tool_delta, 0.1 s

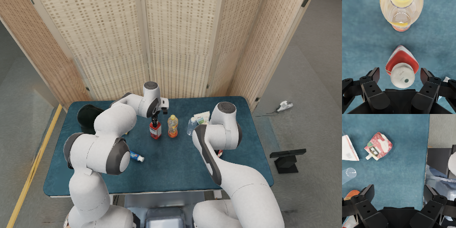R 207 935 446, -1 100 -1, 3 -1 -100, 85. L -98 1056 675, 0 100 0, 7 0 -100, 72. Camera 1236, 0 82 57, 100 0 0

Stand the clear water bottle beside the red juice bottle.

R506500500 L500501491500500500501
